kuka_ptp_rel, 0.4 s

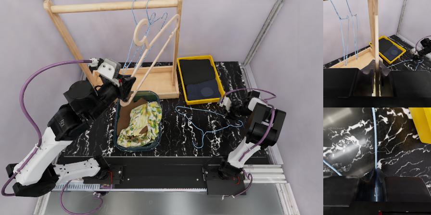R joints -25 102 57 -39 -35 -92, 315 -374 31, 31 49 -82, 91 -39 12, 4. L joints -50 58 86 -28 -17 0, 232 105 489, 84 -55 -1, -55 -84 -1, 7. Camera -167 -8 966, 50 2 -86, 1 -100 -2

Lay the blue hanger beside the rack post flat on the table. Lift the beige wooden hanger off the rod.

R: PTP_REL {A1 0.02, A2 0.17, A3 -0.31, A4 0.41, A5 0.02, A6 -0.05}
R: GRIP(0.0)
L: PTP_REL {A1 -0.28, A2 0.37, A3 0.11, A4 0.20, A5 -0.24, A6 0.27}
L: GRIP(0.0)
